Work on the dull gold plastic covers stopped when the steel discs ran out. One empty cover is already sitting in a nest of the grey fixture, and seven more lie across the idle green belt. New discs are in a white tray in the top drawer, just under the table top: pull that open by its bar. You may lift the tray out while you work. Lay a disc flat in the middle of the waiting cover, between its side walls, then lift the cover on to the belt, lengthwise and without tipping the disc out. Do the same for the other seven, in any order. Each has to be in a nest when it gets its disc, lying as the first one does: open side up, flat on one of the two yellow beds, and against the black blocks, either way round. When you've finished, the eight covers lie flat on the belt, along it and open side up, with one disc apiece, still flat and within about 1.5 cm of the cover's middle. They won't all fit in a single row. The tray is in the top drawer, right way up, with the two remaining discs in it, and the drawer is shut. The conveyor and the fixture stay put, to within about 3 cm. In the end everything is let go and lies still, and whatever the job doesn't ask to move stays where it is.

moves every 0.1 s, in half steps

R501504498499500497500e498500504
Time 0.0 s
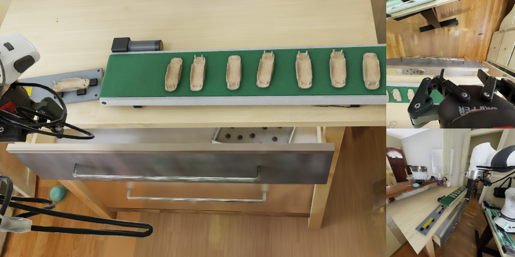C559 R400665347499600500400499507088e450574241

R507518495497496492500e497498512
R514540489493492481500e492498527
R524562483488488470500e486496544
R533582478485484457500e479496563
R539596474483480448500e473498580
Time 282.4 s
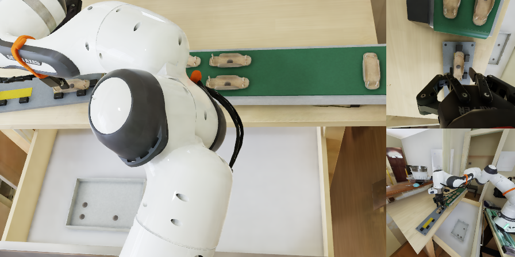C559 R387701410500600500502500400049e471623325

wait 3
R497514501
R495528502
R497540501
R496546503
R498536504
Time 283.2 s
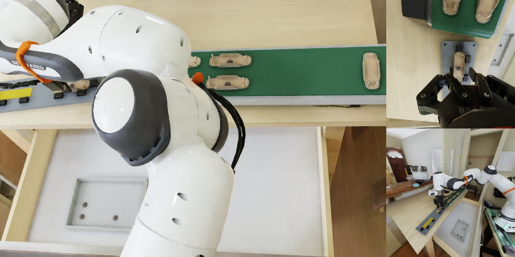C559 R387706409500600500503500400049e471624325

R498524504
R498512504
R498506504
R498504504
R498504504
R498504504500506500467
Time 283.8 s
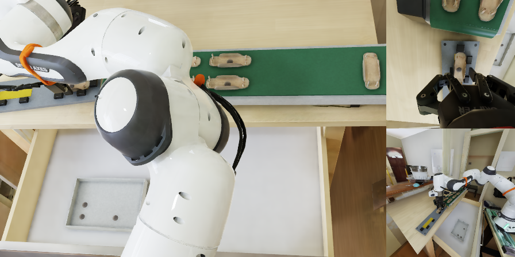C559 R387707410499600500502500400047e471625325

R499504502500504500467
R499502502500504500470
R497500501500502500480
R499500497498500499484
R499500497498500499484
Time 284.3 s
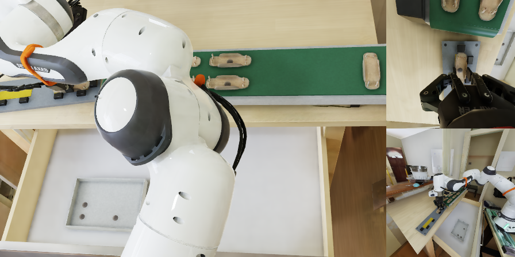C559 R387708410499600500501500400032e471625325

R499500497498500499484
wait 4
R497482501
R496464503
R504414502
R515368501
R563360499
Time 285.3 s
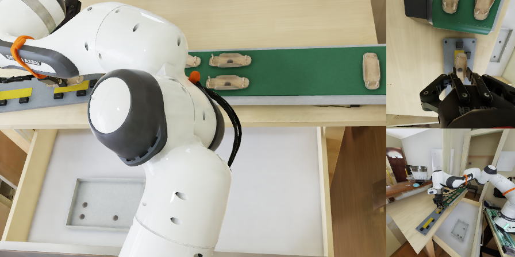C559 R386699410498600500499500400032e471622324

R607372498500500496490
R660420495
R693460491498500499490
R706490481
R707500475497498501490
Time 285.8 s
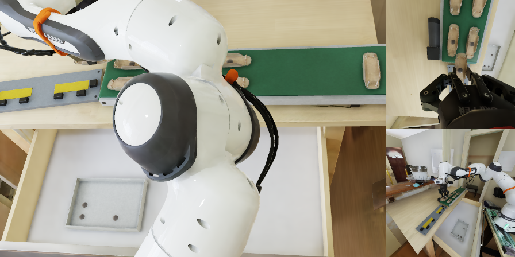C559 R415687412501600500495500400032e484615315

R697498473
R687492475501496503490
R681488478
R680488482505496504490
R680488484505496503490
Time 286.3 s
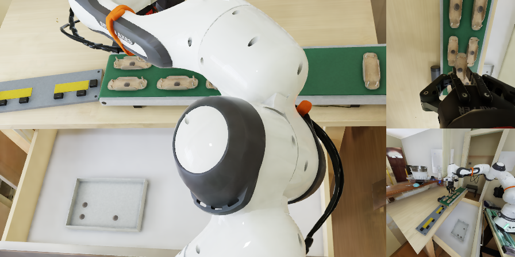C559 R452688410501600497491498400032e502614303

R681488487505496503490
R682488490505496503490
R681486492505496503490
R684488495505496503490
R689488500505496503490
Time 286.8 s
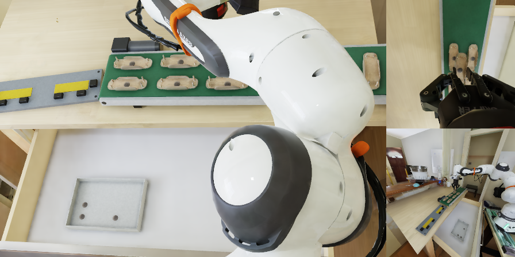C559 R484688407501600497489498401032e511614292

R687496503505496503490
R687500503505498503490
R649528503
R614552503
R564558506501494503490
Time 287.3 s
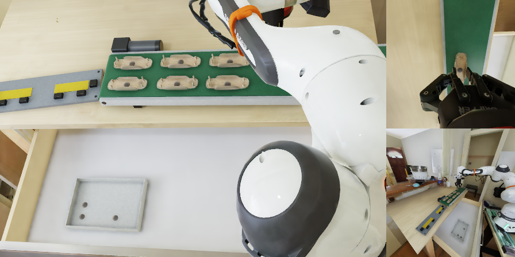C559 R515691405501600498486498401032e517618287

R530554512504492502490
R514530518505492503490
R509510518506492501490
R510496516506494501490
R513490515507494499490
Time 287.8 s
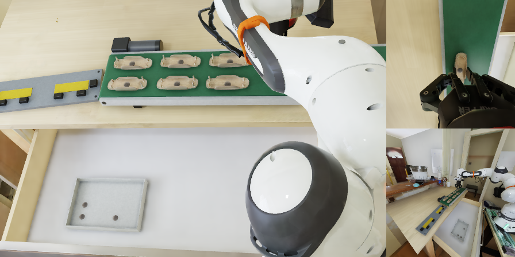C559 R517699405499600497486497401032e518622288

R515490514507494499490
R515490514507494499490
R513498511506494501490
R505504507504496502490
R501512503
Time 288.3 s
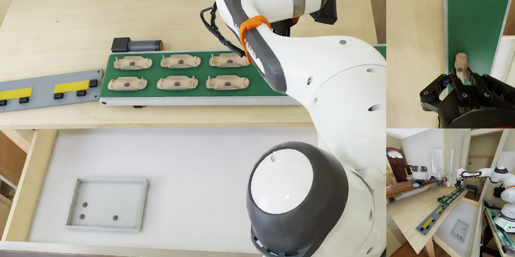C559 R519699407501600499488499401032e518622288

R499516502
R499514502
R499510502
R500506500
hold
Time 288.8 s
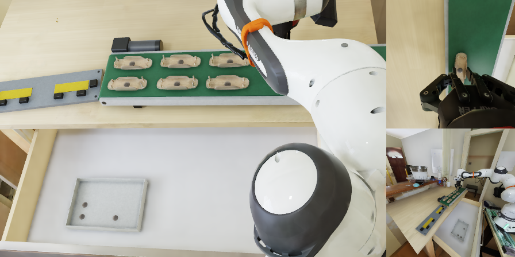C559 R519700407500600499489499401032e519624288

hold
R498502499502500501516
R499502497502500501516
R499502497502500501516
R497502496500500500508
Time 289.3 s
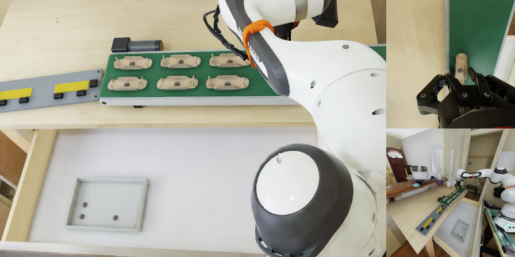C559 R519701407500600500489500401048e519624288

R497500496
R495498496
R497496496
R499496497
R502498496
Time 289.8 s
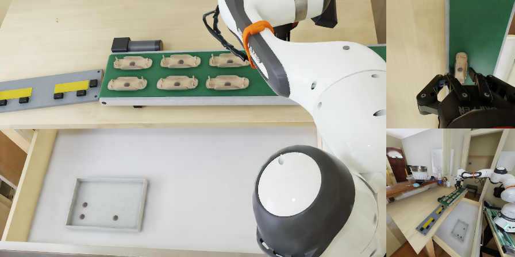C559 R519701407499600500489500401048e519624287

R502500496
hold
R502480496
R501460498
R512436494500512500500
R524420487498522499500
R559428473496556500500
R586442464493588501500
